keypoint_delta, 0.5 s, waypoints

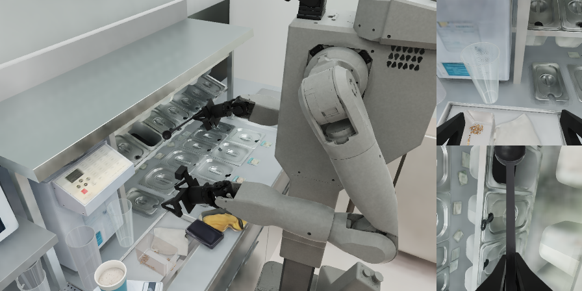R -95 758 1319, -87 40 27, -40 -91 6, 9. L -157 825 904, -84 39 37, 40 -1 92, 89. Camera 1061, 0 56 83, 100 0 0

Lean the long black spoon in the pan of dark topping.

R392512437568512589569531591
